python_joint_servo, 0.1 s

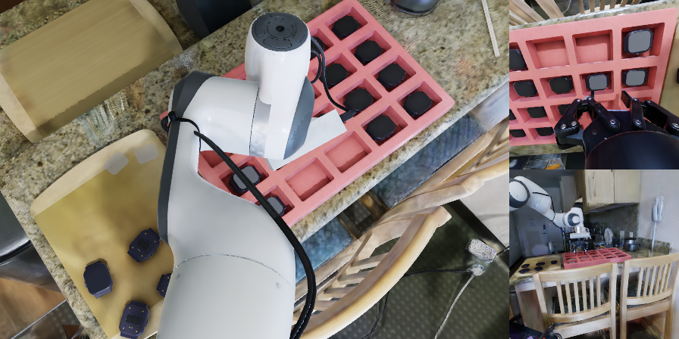R joints 3 22 -10 -95 5 118 -39, 663 -68 58, 1 1 -100, -49 87 0, 66. Camera 308 -38 848, 35 0 -94, 0 -100 0
arm.servo_j([0.050, 0.390, -0.181, -1.655, 0.091, 2.066, -0.687])
arm.gripper.move(0.066)

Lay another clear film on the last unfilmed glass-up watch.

arm.servo_j([0.113, 0.352, -0.191, -1.669, 0.076, 2.027, -0.461])
arm.gripper.move(0.065)
